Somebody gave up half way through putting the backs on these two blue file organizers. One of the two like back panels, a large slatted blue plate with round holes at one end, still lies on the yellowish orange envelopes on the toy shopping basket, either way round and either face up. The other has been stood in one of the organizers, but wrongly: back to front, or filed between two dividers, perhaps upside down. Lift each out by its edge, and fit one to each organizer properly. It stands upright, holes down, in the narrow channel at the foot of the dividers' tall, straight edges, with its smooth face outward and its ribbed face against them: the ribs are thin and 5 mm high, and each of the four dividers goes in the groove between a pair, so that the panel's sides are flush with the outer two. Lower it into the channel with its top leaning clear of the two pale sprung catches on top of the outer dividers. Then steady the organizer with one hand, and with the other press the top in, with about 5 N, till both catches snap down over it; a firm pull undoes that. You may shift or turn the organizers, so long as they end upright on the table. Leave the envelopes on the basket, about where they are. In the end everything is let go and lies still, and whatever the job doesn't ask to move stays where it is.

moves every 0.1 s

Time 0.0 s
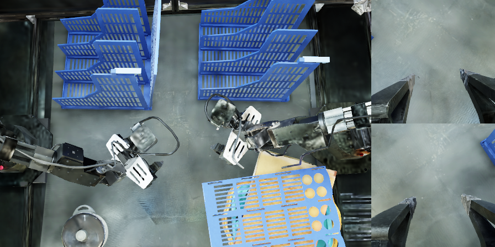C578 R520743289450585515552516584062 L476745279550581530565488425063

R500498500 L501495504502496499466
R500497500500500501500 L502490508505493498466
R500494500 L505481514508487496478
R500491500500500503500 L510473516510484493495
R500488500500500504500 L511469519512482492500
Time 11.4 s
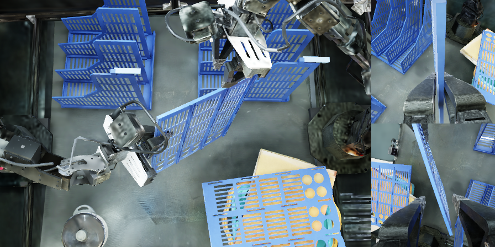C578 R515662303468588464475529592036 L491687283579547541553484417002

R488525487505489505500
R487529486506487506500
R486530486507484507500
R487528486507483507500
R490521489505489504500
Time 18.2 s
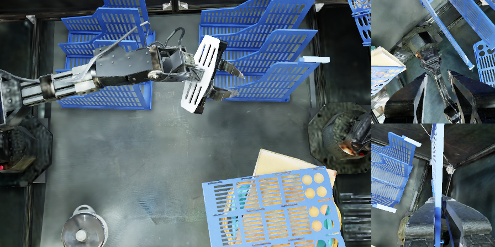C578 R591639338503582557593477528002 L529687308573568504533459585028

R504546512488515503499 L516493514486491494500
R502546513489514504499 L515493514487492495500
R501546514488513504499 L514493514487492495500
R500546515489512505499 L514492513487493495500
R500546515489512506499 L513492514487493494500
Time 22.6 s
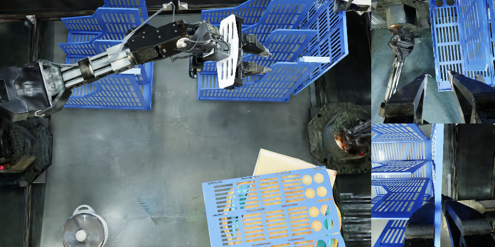C578 R583686350493598521599509494002 L546689320582557496505498600028

R492511498501498502499 L524519498501499500500
R495506499 L517514497
R496506498 L515511495500501500493
R496508498 L514509494500501500493
R497506498 L511509495500501500495
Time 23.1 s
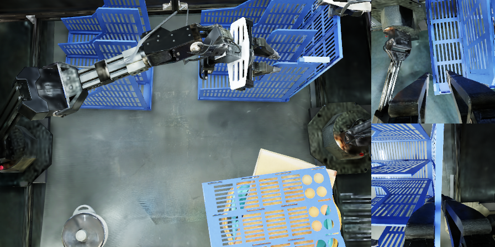C578 R582690350492597521599510495002 L552694321582557498505498600022

R497506499 L507507495
R497506498 L505505495
R496507498 L505504495
R496509499 L504504495
R495511499 L505504495
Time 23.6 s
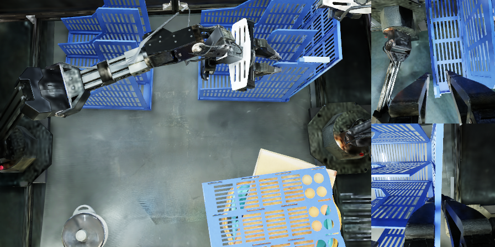C578 R583691350491597524599510495002 L553695321582557497505498600021

R495514499 L504504496
R495514499 L502502497
R494513498497499500499
R494514498496499500499
R496507498
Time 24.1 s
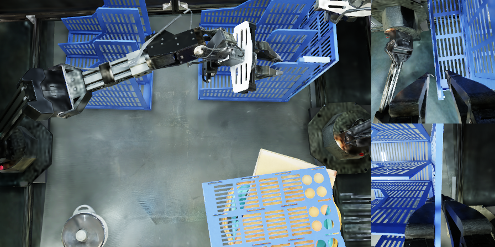C578 R582695350491597522599511495002 L554695320582557497505498600021

R498502499
R498501499
R498501499
R498501499
hold
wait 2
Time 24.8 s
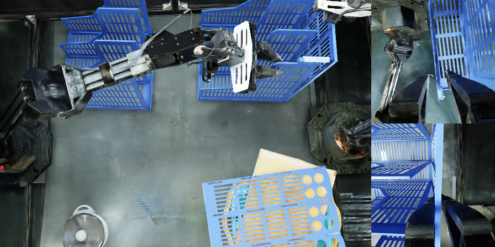C578 R581695350491597522599511495002 L554695320582557497505498600021

R500498500 L500500499499500500479
R500496499 L500500499499499500479
R500496500501500500499 L500500500500500500491
R499495501503500500499
R498497502
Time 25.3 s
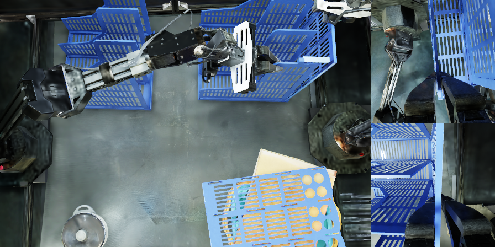C578 R581695349491597521599510495002 L554695320582557497505499600001

R499499501
hold
R501498502
R501498502
R501498502
R500498502
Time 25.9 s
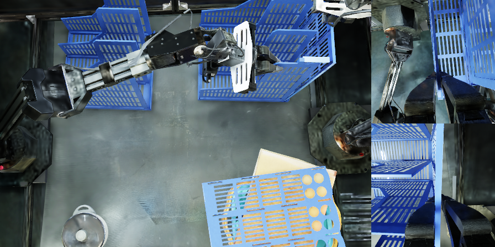C578 R581695349491597522599510495002 L554695320582557497505499600001

R501498502
R501498502
R500498501
hold
hold
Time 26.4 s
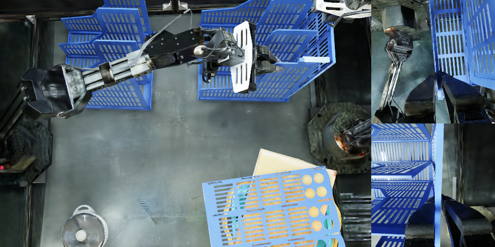C578 R581695350491597523599510495002 L554695320582557497505498600001

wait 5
R500500500499500500499
R499503500
R499505500
R496505500499500498499
R493503500499500497499
R490503501498500496499
R488503501498499495499
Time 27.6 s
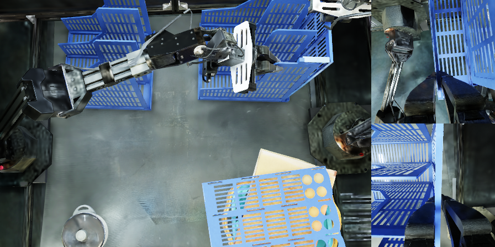C578 R580695350493597524600508495002 L554695320582557497505498600001

R485503500498499496499 L501500499
R483502499499498496499 L501500498
R485502499499498498499 L501499499
R485502499498498498499 L501499498
R484503499498498499499 L501499497
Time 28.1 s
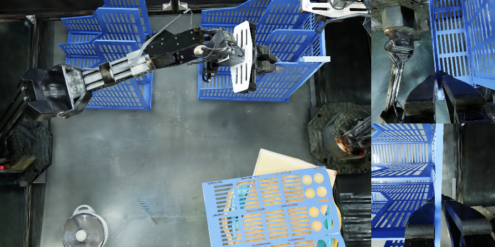C578 R576695350499597524600503495002 L554695320582557497505498600001

R483503498499497499499 L501499497
R485502498 L501499496
R485502498498498500499 L502500496
R483502498498498499499 L502499495
R483502498 L502499496
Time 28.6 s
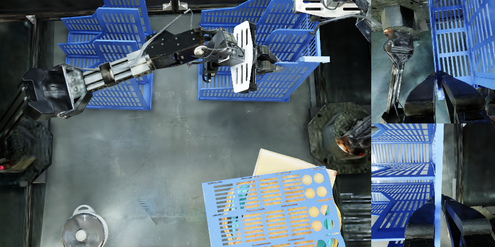C578 R574695351501597524600500495002 L554695320582557497505498600001

R485502498 L501500496
R486502497499498501499 L501500496
R487502496499498501499 L501500496
R486502496499497502499 L501500496
R486502497499497502499 L501500495
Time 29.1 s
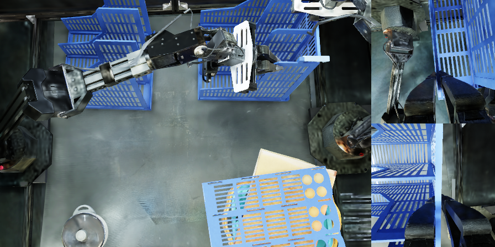C578 R574695351502597525600499495002 L554695320582558498504498600001

R486502496499497502499 L501500495
R486502496499497502499 L501500495
R486502496499497502499 L501499495
R486502496498497502499 L501500496
R486502496498497502499 L501500495
R492501498499499501521 L501500497500501500528
R498500501500500500521 L500499501500500500528
R499496500500500500514 L497498501500500500520
R501491500 L494496502
R500478496 L484492503
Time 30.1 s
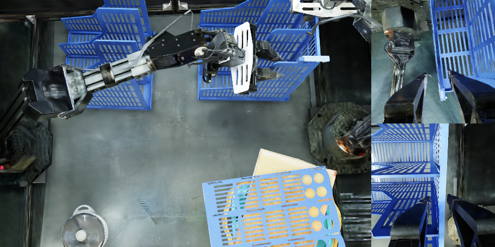C578 R572694350501597524600500496021 L553696319582558497506497600028

R499467493 L475481504
R499461490 L468475503
R499458489 L465475506500499498500
R499467491 L471483506
R499471492 L468490500505500496500
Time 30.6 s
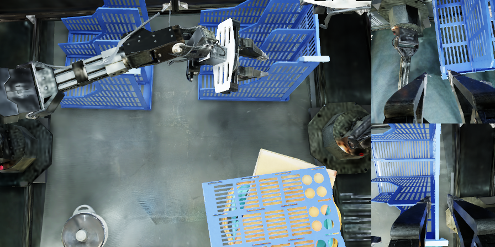C578 R572679347501597524600500496021 L544688318582556496507496600028

R499471491 L464497493510502494500
R499476492 L464501484513504491500
R499483493 L467509476514505491500
R499491495 L472516470515504492500
R499495497 L474520468516503492500
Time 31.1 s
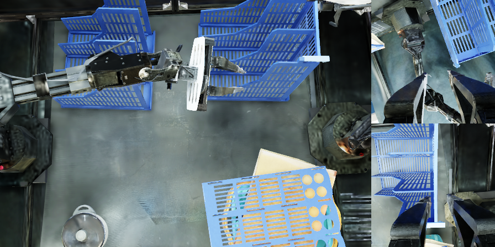C578 R572670343501597524600500496021 L530690309589545502513470594028

R499498498 L476520468517503493500
R498500499 L477521469517502494500
R499502499 L479522469516501495500
R499504499 L480522469517500496500
R499505499 L481521468518500497500
